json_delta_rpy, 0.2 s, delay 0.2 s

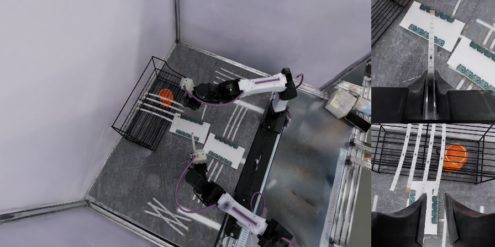R 469 -76 248, 83 12 -55, 14 -99 -1, 29. L 315 139 156, 47 -75 -46, -84 -54 2, 9. Camera 305 291 1142, 12 -28 -95, -91 -42 1

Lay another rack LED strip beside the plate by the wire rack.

{"right": {"position": {"x": 22.6, "y": 0.6, "z": -6.4}, "rotation": {"roll": 0.2, "pitch": 0.1, "yaw": -0.3}, "grip": 0.36}, "left": {"position": {"x": 9.5, "y": 4.9, "z": -22.5}, "rotation": {"roll": 0.0, "pitch": 0.2, "yaw": -5.1}, "grip": 0.00}}
